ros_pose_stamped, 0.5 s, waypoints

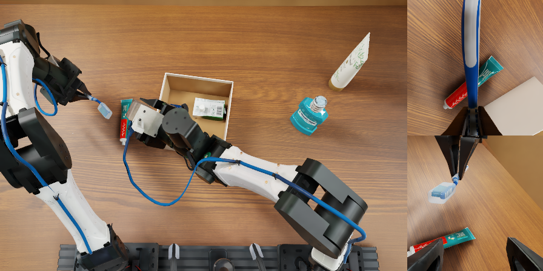R 332 190 168, 59 73 -35, 80 -46 38, 52. L 397 343 119, 5 -38 -92, 75 -60 28, 9. Camera 31 37 927, 30 0 -95, 1 -100 0
right_pose: {position: {x: 0.3320, y: 0.1904, z: 0.1683}, orientation: {x: -0.651, y: -0.502, z: -0.553, w: 0.134}}
right_gripper: {position: 0.0517}
left_pose: {position: {x: 0.3971, y: 0.3428, z: 0.1191}, orientation: {x: 0.892, y: 0.408, z: -0.057, w: 0.185}}
left_gripper: {position: 0.0091}

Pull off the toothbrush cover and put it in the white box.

right_pose: {position: {x: 0.3441, y: 0.2129, z: 0.1794}, orientation: {x: -0.647, y: -0.488, z: -0.561, w: 0.168}}
right_gripper: {position: 0.0522}
left_pose: {position: {x: 0.4050, y: 0.3149, z: 0.1401}, orientation: {x: 0.836, y: 0.498, z: -0.068, w: 0.219}}
left_gripper: {position: 0.0000}
